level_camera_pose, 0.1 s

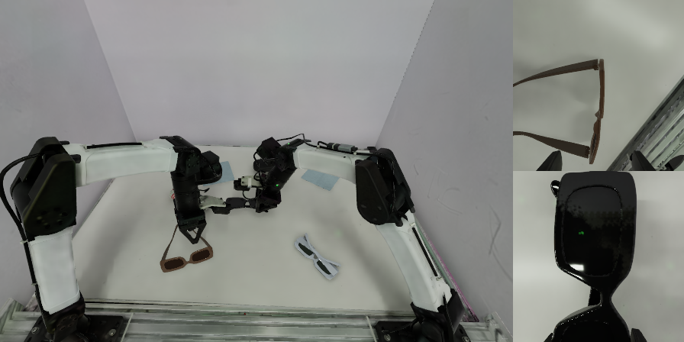R 16 617 543, -42 91 0, 1 1 100, 45. L -168 572 398, 1 97 -22, 40 -21 -89, 49. Camera 679, 1 66 76, 100 -1 0
R504654386458591500501501600045 L458643350501597478540479411049

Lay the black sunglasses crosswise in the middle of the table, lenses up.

R504658386459591497497502600035 L461651348505597477539477411048
